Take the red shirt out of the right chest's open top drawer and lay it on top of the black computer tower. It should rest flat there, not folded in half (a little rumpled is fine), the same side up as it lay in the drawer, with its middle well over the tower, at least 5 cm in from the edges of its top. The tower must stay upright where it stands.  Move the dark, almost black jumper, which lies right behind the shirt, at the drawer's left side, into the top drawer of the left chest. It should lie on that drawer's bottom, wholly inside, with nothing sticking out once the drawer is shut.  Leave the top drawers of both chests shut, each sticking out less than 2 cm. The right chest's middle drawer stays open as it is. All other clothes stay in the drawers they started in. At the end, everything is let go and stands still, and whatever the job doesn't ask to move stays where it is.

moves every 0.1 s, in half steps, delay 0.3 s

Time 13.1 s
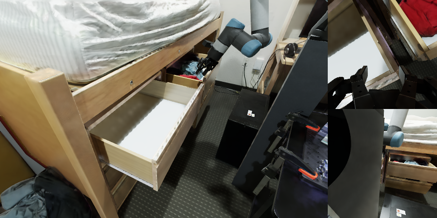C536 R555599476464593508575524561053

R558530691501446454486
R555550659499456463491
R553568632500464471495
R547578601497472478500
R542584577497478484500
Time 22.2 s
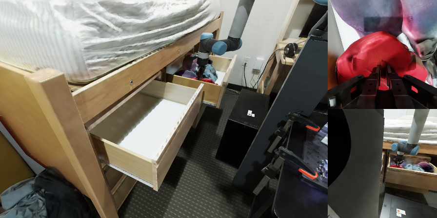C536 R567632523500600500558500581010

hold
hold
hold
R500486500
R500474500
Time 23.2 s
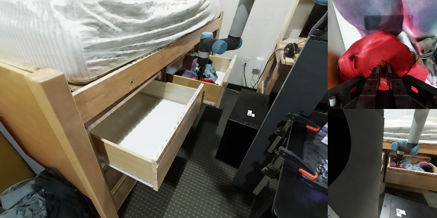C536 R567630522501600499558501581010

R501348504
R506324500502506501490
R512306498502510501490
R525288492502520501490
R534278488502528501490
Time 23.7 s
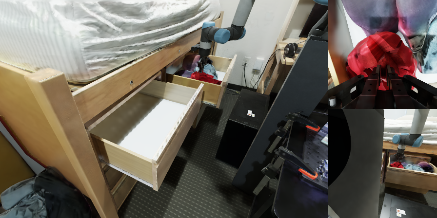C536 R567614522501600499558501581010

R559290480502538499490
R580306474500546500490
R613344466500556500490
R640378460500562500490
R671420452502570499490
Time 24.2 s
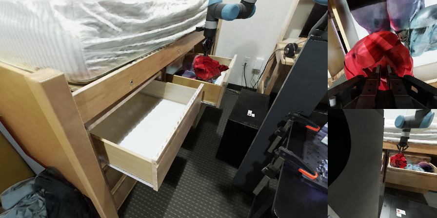C536 R572581520500600499569500573010

R695450447502576501490
R712472446502580501490
R723486443502582501490
R727492442502584499490
R731496440502584499490
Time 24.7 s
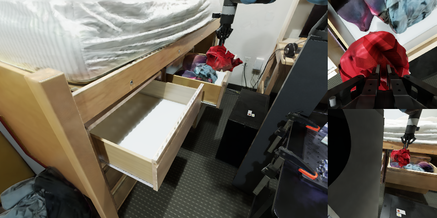C536 R593567514501600499587500549010

R727502442502584499490
R725508442502582499490
R709526445502580499490
R693544448502576499490
R666576454502570499490
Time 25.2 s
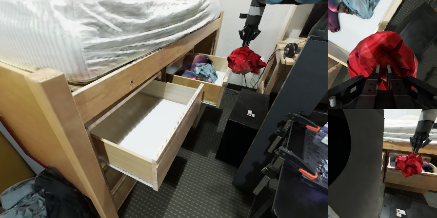C536 R631567504500600499600500503010

R644600458502566499490
R613636466500560500490
R589662471500556500490
R564692476500550500490
R547712482502546499490
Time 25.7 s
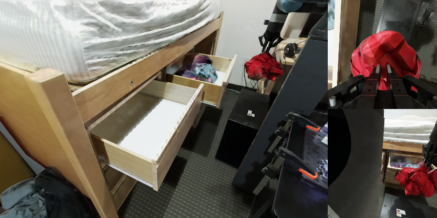C536 R657577498500600499594500466010

R535722483502544499490
R527726486502542499490
R521712487502538499490
R519698488500536500490
R515666489500530500490
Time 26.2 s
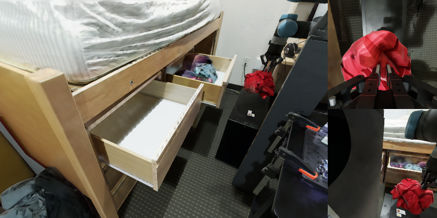C536 R666608495500600499583500444010

R512642492500526500490
R511604495502518499490
R508576498502514499490
R506548500502508499490
R504528501
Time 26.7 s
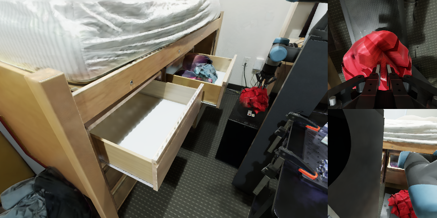C536 R668634493499600499572500431010

R503514503
R503506503
R503500503
R503498503
R501498504
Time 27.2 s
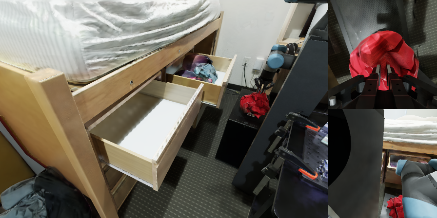C536 R669640492500600499570500429010

hold
hold
hold
hold
hold
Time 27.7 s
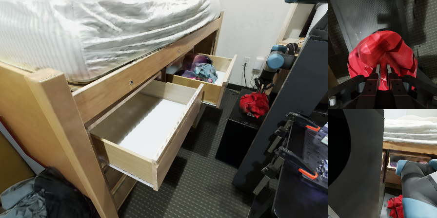C536 R669640493500600500570500429010

hold
hold
hold
hold
hold
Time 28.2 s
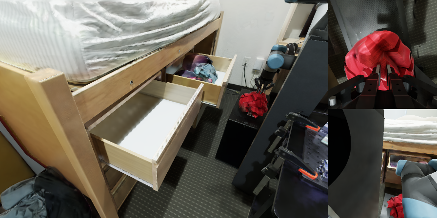C536 R669640493500600500570500428010

hold
hold
hold
hold
hold
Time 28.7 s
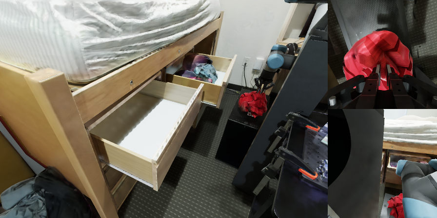C536 R669640493500600500570500429010

hold
hold
hold
hold
hold
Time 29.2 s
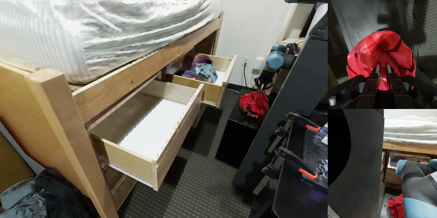C536 R669640493500600500570500429010

hold
hold
hold
hold
hold
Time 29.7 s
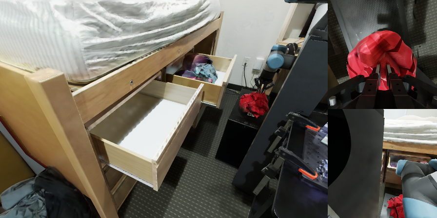C536 R669640493500600500570500429010

hold
hold
hold
hold
hold
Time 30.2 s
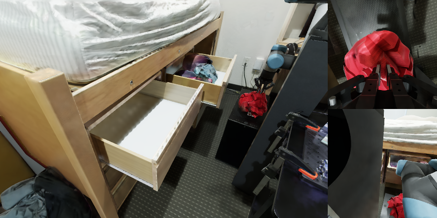C536 R669640493500600500570500429010

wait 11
R504504507
R511506515
R519512534
R528518550
R536520562
R538524570
R541524573
R542524575
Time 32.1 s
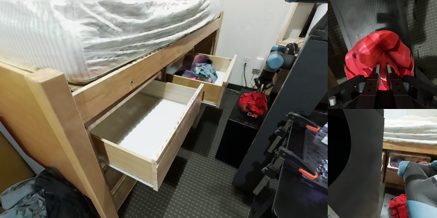C536 R670642496499600499570500429010

R542524575
R542524575
R540524578
R540524578
R539522572
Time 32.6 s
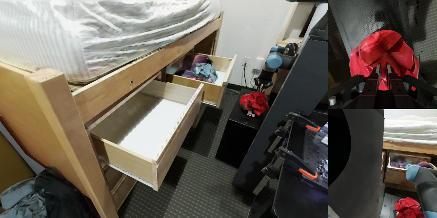C536 R677646506499600499570500429010

R535522567
R525522547
R515520529
R502522508
R493522490
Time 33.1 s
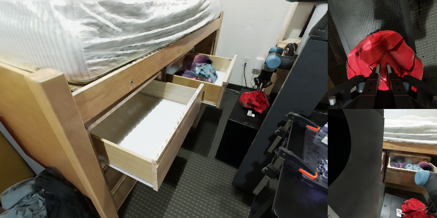C536 R682650516499600499570500429010

R488522483
R487520479
R490516482
R492510488
R495508491500500500522
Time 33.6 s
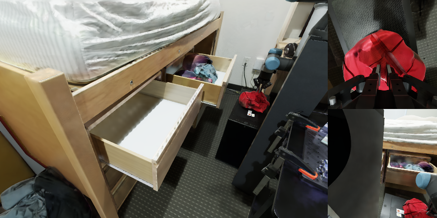C536 R682652517500600500570500429010

R496506495500500500522
R497504497500500500522
R499504498500500500522
R499502498500500500517
hold
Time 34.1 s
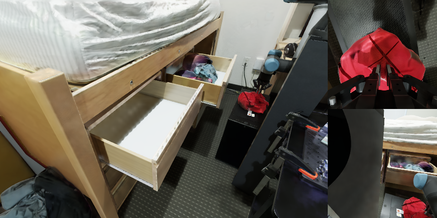C536 R681654515500600500570500429012

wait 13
R501488502
R501476502
R496442501
R494414500500498500500
R468382499507480502500
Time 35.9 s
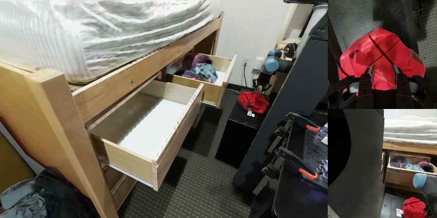C536 R681654515500600500570500429032

R444360496512462505500
R411340496519440509500
R385326493524424511500
R365324495529412512500
R352326495531406514500
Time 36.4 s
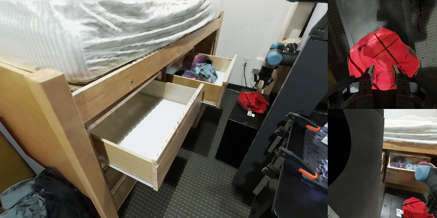C536 R678641514499600502575502433032

R341346500533402513500
R334364504533400513500
R326394513533400513500
R318420520533398513500
R312446528534398515500
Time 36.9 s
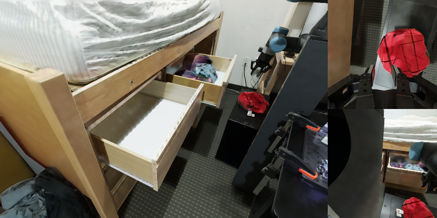C536 R659616514489598513595514473032

R307464531534398515500
R304476535534398515500
R302482535534400515500
R300486538534400515500
R300488538532400515500
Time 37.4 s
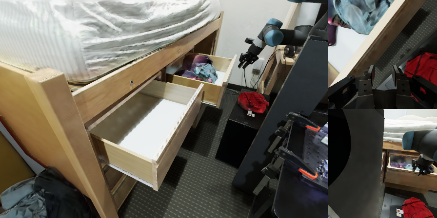C536 R629604518471594520592521533032

R300488538531398514500
R300488538531398514500
R304496535531402514500
R305504532531406514500
R320520525527420513500
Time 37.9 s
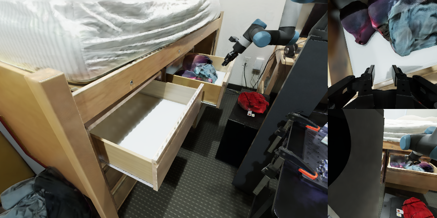C536 R600603524455588515560518578032

R331536520524430511500
R343560512517444509500
R352580507515452508500
R360596501512462505500
R367608496510466505500
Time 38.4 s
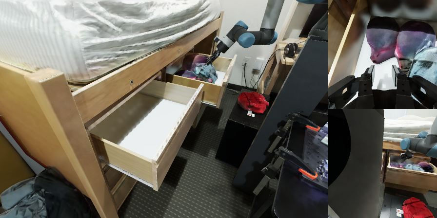C536 R576605529445583507524508597032

R381602494507474504500
R396596494505478503500
R420576493503482503500
R439558493502488501500
R460538493501492502500
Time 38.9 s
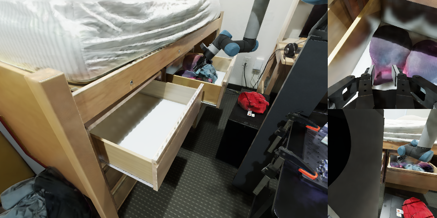C536 R554620530442581500502501600032

R475524493
R485514492
R491508492
R496506493
R498504492
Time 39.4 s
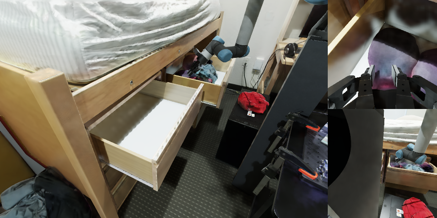C536 R547626530441581499498500600032

R498502494
hold
hold
hold
hold
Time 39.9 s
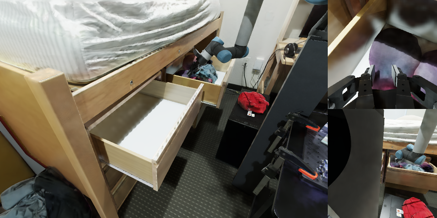C536 R546627529441581498497500600032

hold
R499504504502494499500
R496508507502490499500
R488520514502478499500
R481530520500468500500
R474540525500460500500
R471546528500454500500
R468546524500456500500
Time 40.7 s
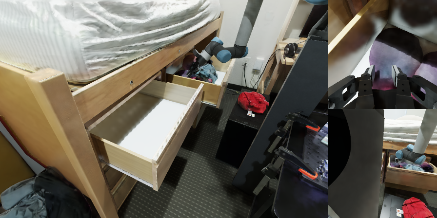C536 R545628530442581496493500600032

R467544523500460500500
R464540511500470500500
R461538503500480500500
R463534496500488500500
R467528493500494500500
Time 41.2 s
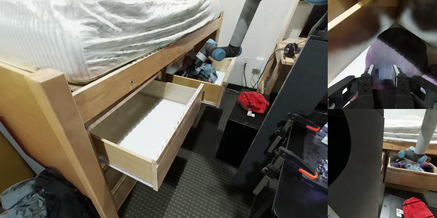C536 R541635533444581482470501595032

R475520495
R484512496
R489508499501498502469
R494504500501500502469
R496502501500500500469
